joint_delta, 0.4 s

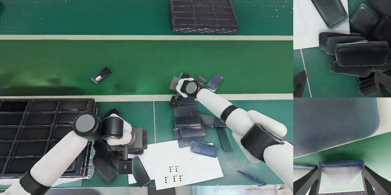R joints -47 -1 -55 -38 -83 -13 -49, 618 -87 15, 47 -22 -86, 45 89 2, 53. L joints -4 73 -7 -141 -23 -52 -92, 302 180 139, -3 0 -100, 1 100 0, 90. Camera 187 128 754, 45 -3 -89, -4 -100 2

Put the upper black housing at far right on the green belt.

R502499500500499495504489 L500500500500500500500499
